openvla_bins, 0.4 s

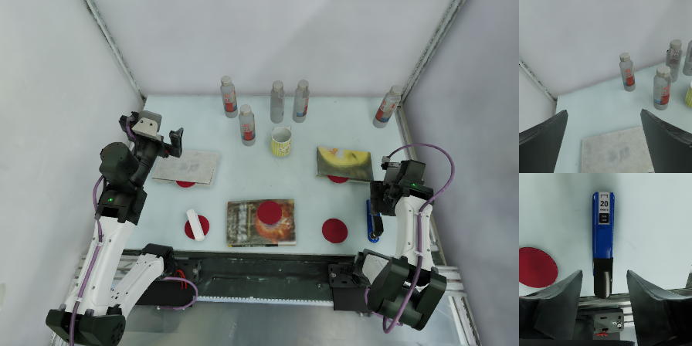R 388 120 902, 10 13 99, 99 6 -11, 54. L -257 -127 762, 23 -86 45, 95 29 7, 87. Camera 950, -3 -50 -86

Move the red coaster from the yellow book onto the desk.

113 119 127 147 133 75 129 128 128 128 128 128 128 255
